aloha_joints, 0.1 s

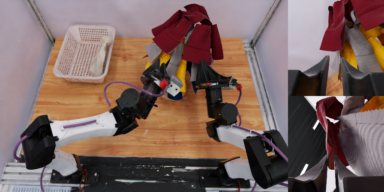R joints 20 76 20 87 10 106, 330 -186 336, 86 12 50, 41 44 -80, 12. L joints -63 86 59 46 -33 50, 307 -36 366, 85 -45 27, -21 -77 -60, 21. Camera -161 -6 962, 50 3 -87, 3 -100 -2
[-1.104, 1.504, 1.030, 0.810, -0.584, 0.876, 0.24, 0.340, 1.328, 0.346, 1.523, 0.171, 1.848, 0.14]

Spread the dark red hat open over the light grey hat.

[-1.092, 1.502, 1.266, 0.327, -0.581, 0.681, 0.23, 0.340, 1.328, 0.346, 1.523, 0.171, 1.848, 0.13]
